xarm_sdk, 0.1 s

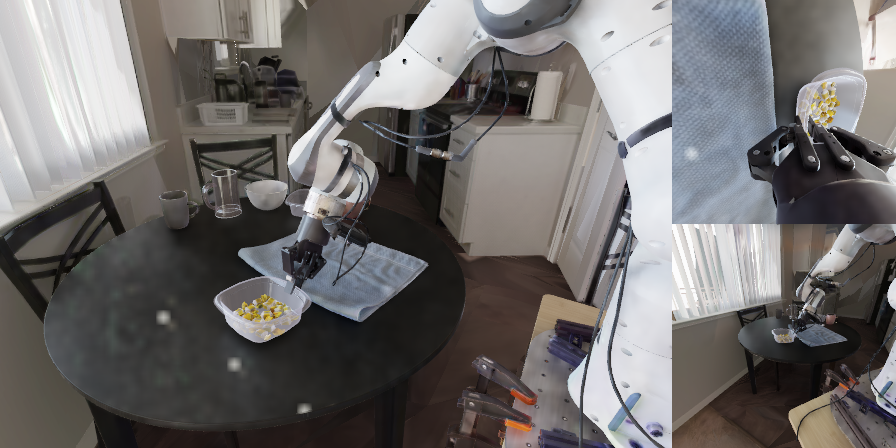R 604 57 46, 7 53 -85, 13 84 53, 17. Camera 139 568 509, 51 -75 -41, -83 -56 0
arm.set_servo_cartesian([603.5, 57.4, 46.2, 147.9, -0.4, 171.4])
arm.set_gripper_position(159)

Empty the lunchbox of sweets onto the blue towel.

arm.set_servo_cartesian([603.0, 56.8, 85.1, 148.1, -0.3, 171.2])
arm.set_gripper_position(1)
